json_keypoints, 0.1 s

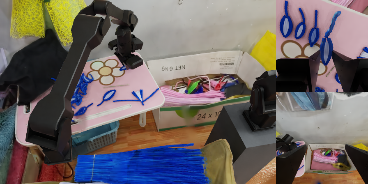R 353 -270 476, 77 1 -64, 2 -100 0, 86. L 449 51 54, 1 0 -100, -89 -45 -1, 21. Camera -276 112 712, 64 -10 -76, -17 -99 -1
{"right": {"points": [261.0, -271.2, 553.2, 352.2, -216.7, 476.2, 354.0, -322.7, 476.3]}, "left": {"points": [447.2, 51.4, 173.6, 430.5, 42.0, 53.3, 467.4, 60.7, 53.9]}}

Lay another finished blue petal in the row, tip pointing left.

{"right": {"points": [260.8, -271.1, 553.2, 352.1, -216.8, 476.3, 353.9, -322.8, 476.5]}, "left": {"points": [452.3, 40.5, 150.7, 442.5, 37.1, 30.5, 465.3, 45.5, 30.9]}}
